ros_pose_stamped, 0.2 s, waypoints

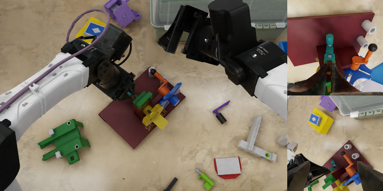R 385 -74 227, 69 43 -59, 6 -84 -55, 89. L 311 51 99, 19 -17 -97, 74 -62 25, 11. Camera 1 1 849, 38 1 -93, 0 -100 -1
right_pose: {position: {x: 0.3849, y: -0.0736, z: 0.2269}, orientation: {x: -0.887, y: 0.080, z: -0.363, w: 0.275}}
right_gripper: {position: 0.0893}
left_pose: {position: {x: 0.3110, y: 0.0506, z: 0.0991}, orientation: {x: 0.899, y: 0.419, z: 0.050, w: 0.116}}
left_gripper: {position: 0.0106}

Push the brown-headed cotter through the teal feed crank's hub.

right_pose: {position: {x: 0.4722, y: -0.1004, z: 0.2702}, orientation: {x: -0.833, y: -0.017, z: -0.529, w: 0.161}}
right_gripper: {position: 0.0498}
left_pose: {position: {x: 0.3110, y: 0.0506, z: 0.0991}, orientation: {x: 0.900, y: 0.418, z: 0.055, w: 0.113}}
left_gripper: {position: 0.0000}
